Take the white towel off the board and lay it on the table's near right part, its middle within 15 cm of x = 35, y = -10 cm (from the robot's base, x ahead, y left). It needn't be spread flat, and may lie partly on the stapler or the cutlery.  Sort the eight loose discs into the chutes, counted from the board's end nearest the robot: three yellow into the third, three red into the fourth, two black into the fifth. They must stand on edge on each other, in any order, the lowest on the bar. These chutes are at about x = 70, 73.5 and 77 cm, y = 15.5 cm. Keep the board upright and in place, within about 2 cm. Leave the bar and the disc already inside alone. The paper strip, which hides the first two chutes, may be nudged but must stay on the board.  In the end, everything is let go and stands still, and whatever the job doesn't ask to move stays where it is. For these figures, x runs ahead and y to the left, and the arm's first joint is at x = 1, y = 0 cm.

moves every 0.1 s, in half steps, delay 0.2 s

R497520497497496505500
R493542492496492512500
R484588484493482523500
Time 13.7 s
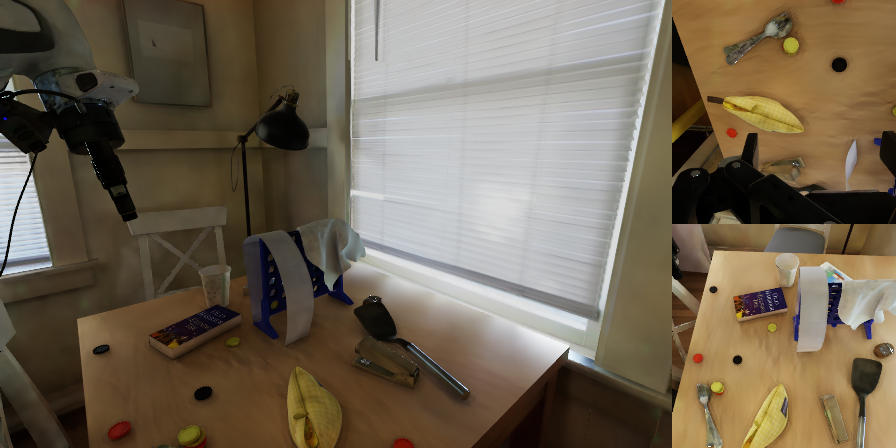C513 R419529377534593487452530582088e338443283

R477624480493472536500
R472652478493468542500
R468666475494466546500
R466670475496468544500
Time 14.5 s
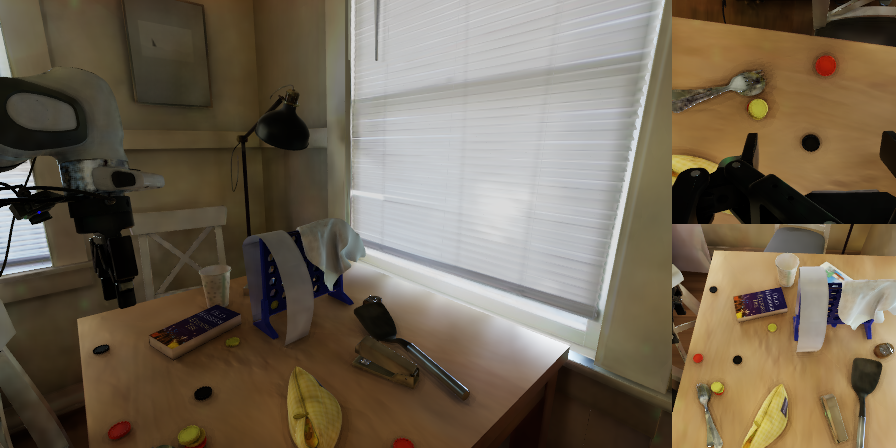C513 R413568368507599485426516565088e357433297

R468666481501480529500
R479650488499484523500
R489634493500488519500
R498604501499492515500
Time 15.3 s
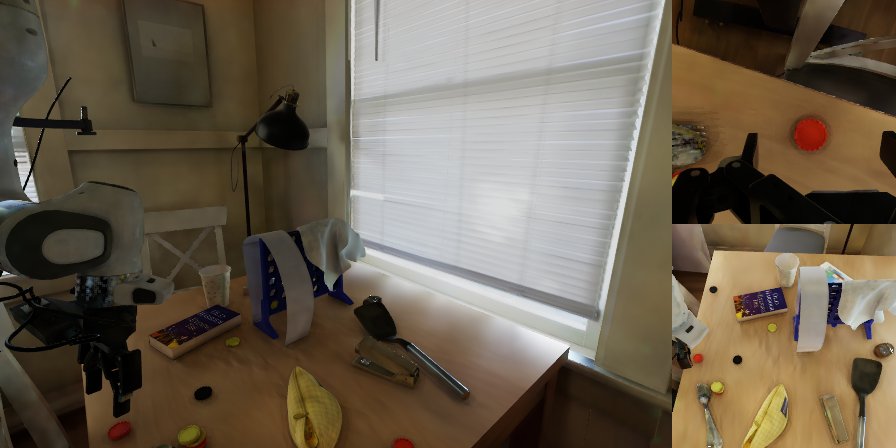C513 R406603362490598484416500554088e392435330

R510502511
R509500509
R509500508
R508500506
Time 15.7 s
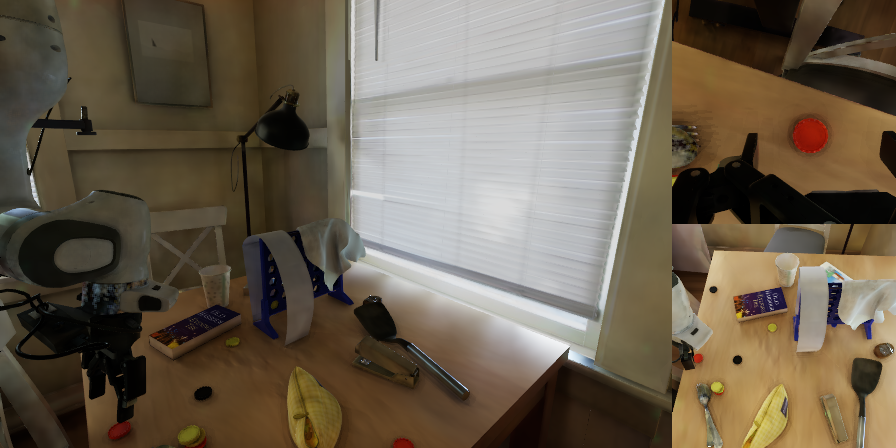C513 R406605363490598484416500554088e395437332

R505500503
hold
hold
hold
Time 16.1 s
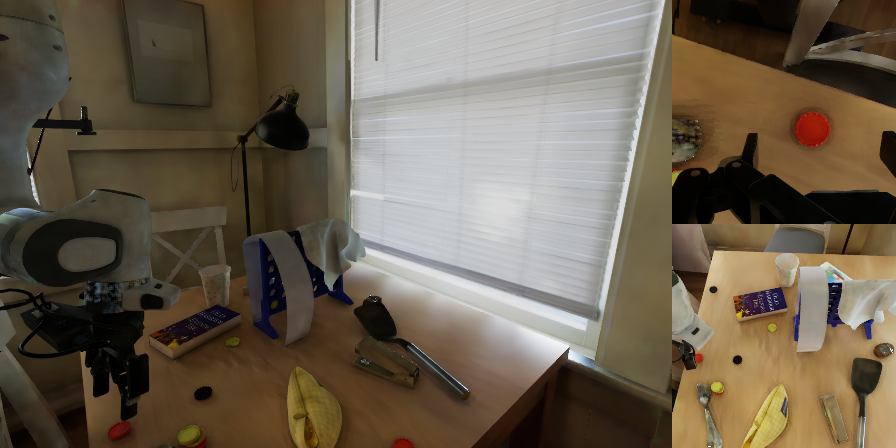C513 R407604364490598485416500554088e395437332

hold
R500504500500500500492
R500508500500500500492
R498516501500500500475
R496524501500500500481
R494534502500500500468
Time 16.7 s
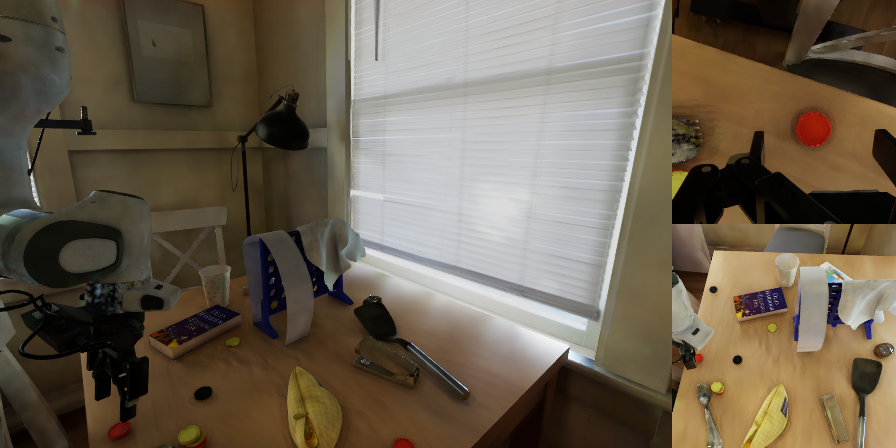C513 R408605364491598485416500554077e396437334

R493542504500500500479
R493542504500500500487
R495540504
R495530504
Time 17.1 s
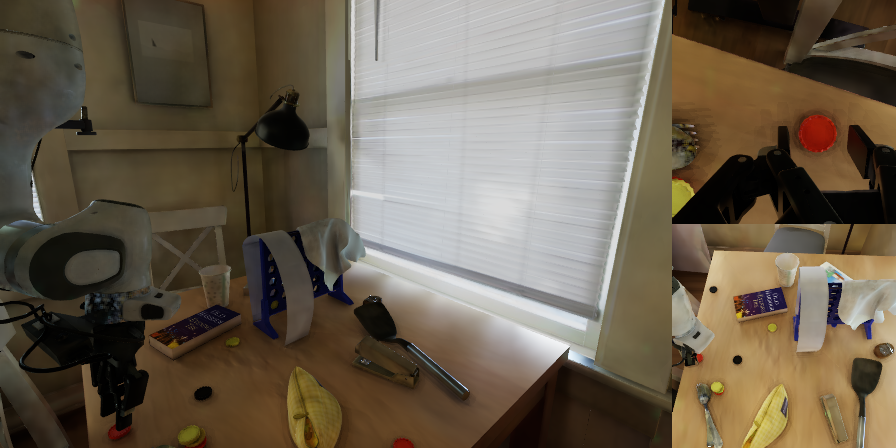C513 R407610364491599486416500555045e400440338

R497522505
R497512505
R497506505
R497502503
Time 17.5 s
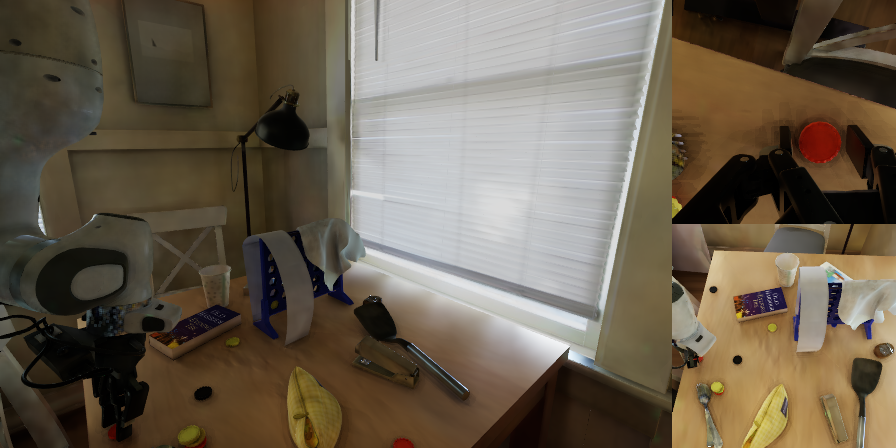C513 R407614364490598486416500555045e402443342

R497498503
hold
hold
hold
hold
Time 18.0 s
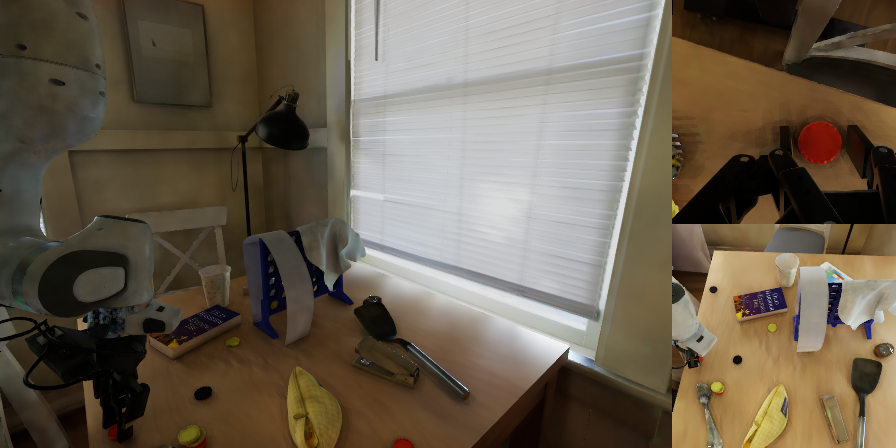C513 R407614364490598485416500555045e403444343

hold
hold
hold
hold
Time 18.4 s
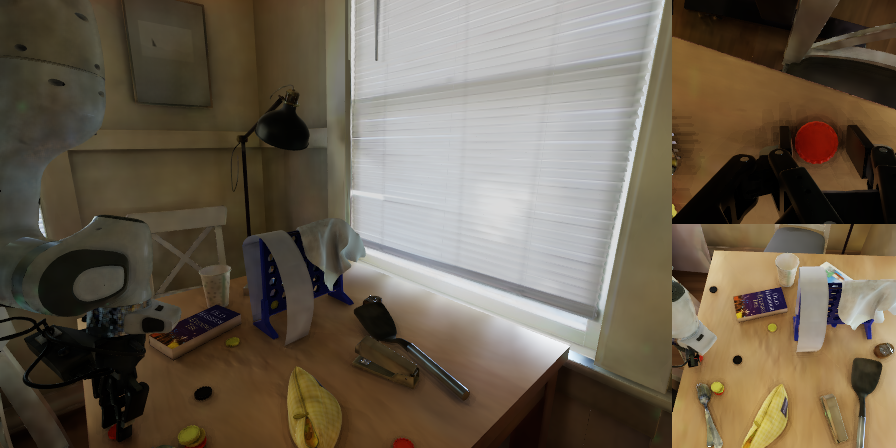C513 R407614364491598485416500554045e402444344

R502498499500500500460
R502498499500500500460
R502498499500500500460
R502498499500500500469
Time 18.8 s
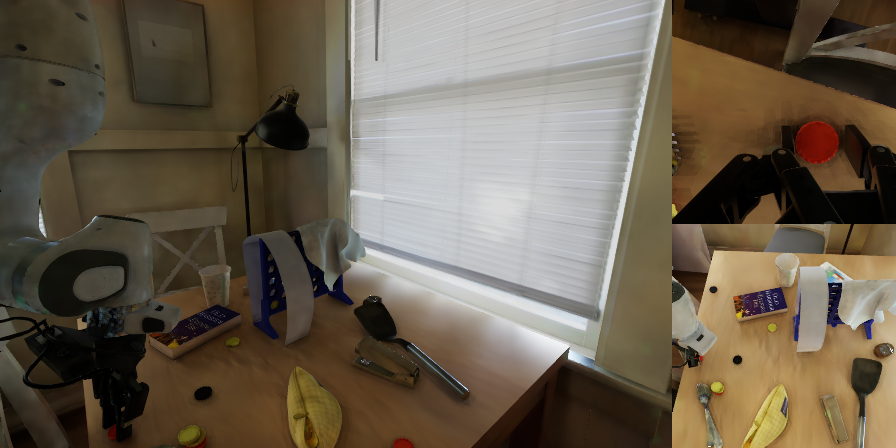C513 R407614364491598485416500554032e402444344

R502498499500500500470
R502498499500500500470
R502498499500500500470
hold
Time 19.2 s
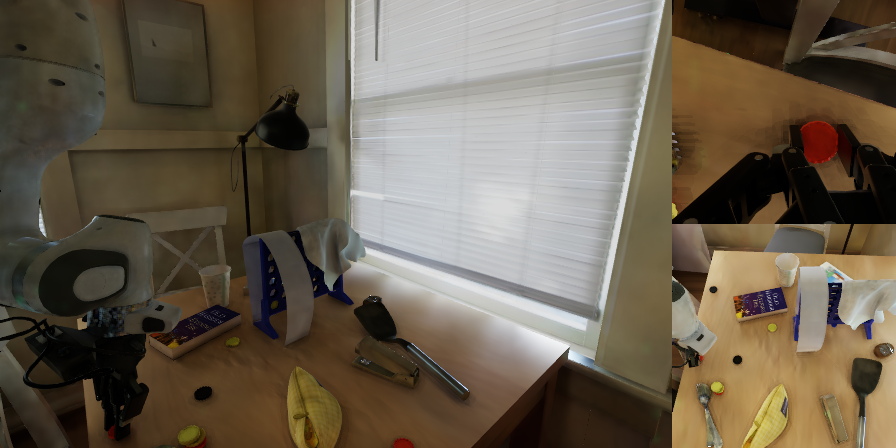C513 R407614365491599486416500554031e402443343

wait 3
R499478496
R499454496
R491408505
R483368512
R458372546
R437394572499494496490
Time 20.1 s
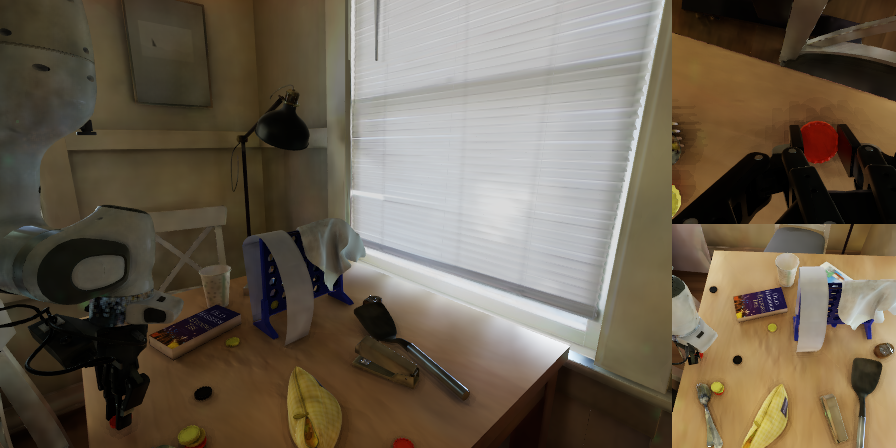C513 R406607368489598486418498557031e396439336

R414434596499494496490
R400468616
R393492633
R390504644496502506490
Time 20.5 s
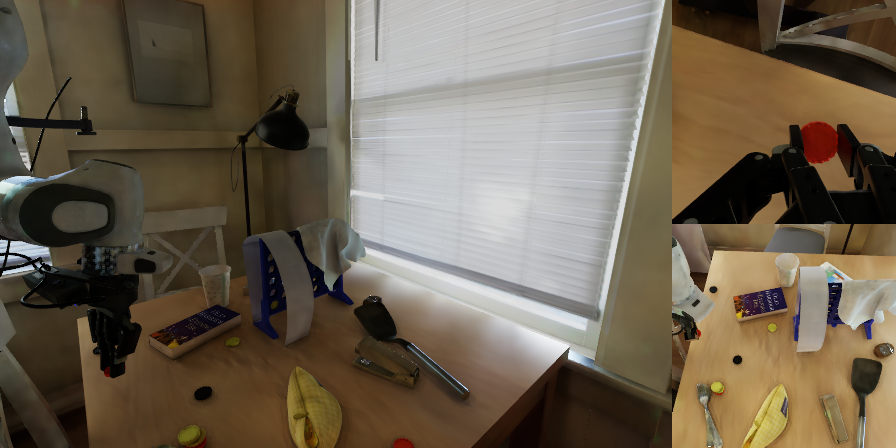C513 R397593380493599487416501554031e383433328

R391522646494502506490
R392536644494502506490
R413578613494502506490
R434614581492502507490
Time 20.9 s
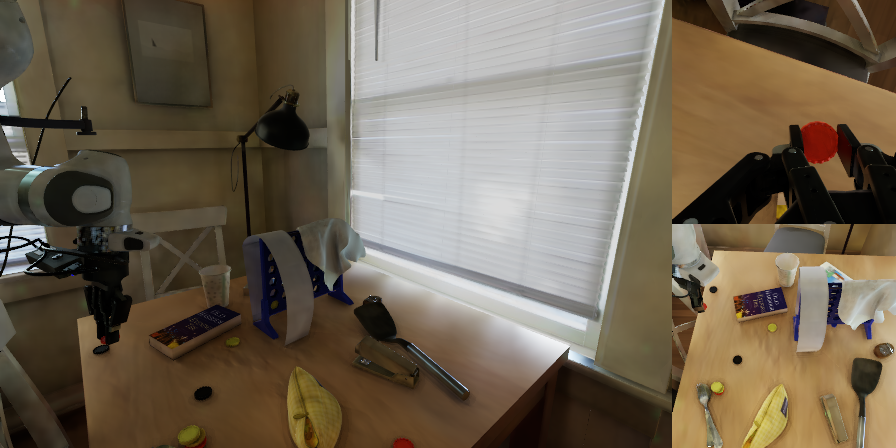C513 R383591400494599488416501554031e384436335

R461630547492502507490
R476630529496502506490
R484606520497502505490
R484578516
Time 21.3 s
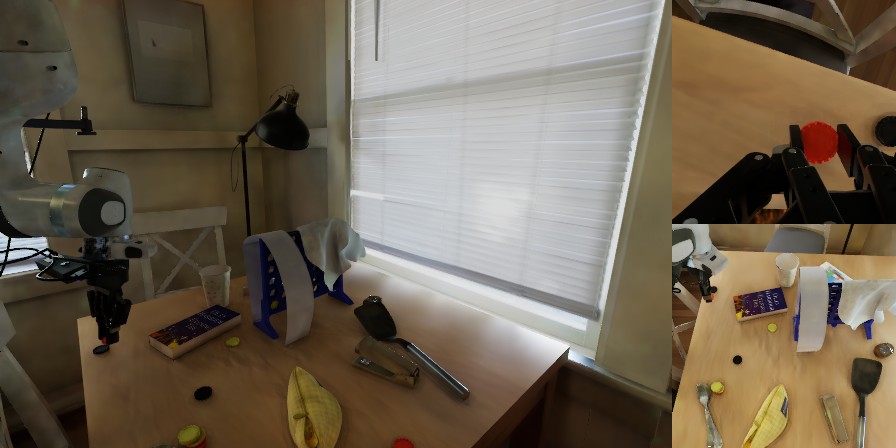C513 R377603408492599485416502554031e391444349

R484552516
R484534516
R485524513
R487520511
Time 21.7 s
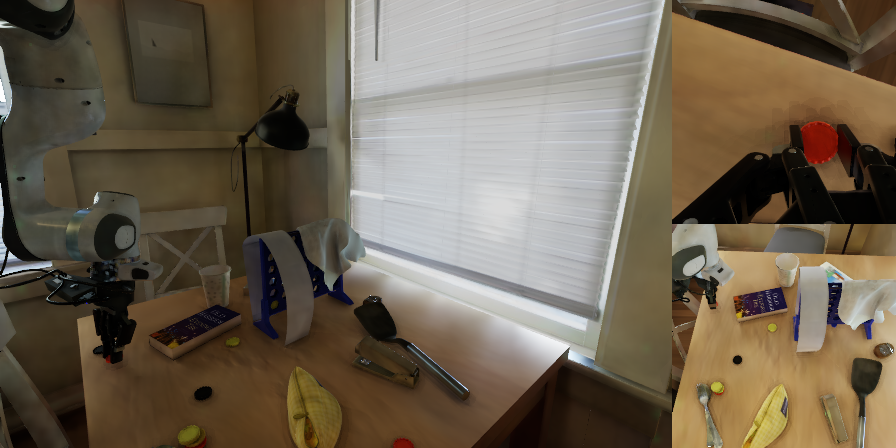C513 R377611409491598484416501554031e394450357

R486520509
R488520508
R487518506
R491514505
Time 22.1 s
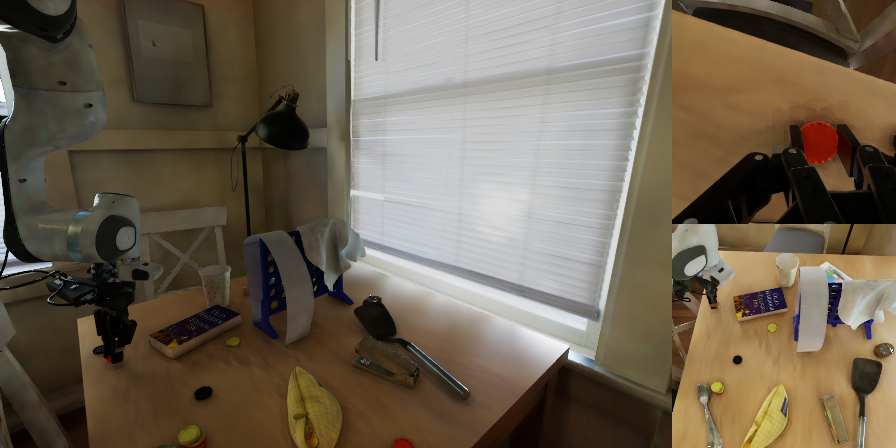C513 R376612410491598485416501554031e394451358

R495508504
hold
hold
hold
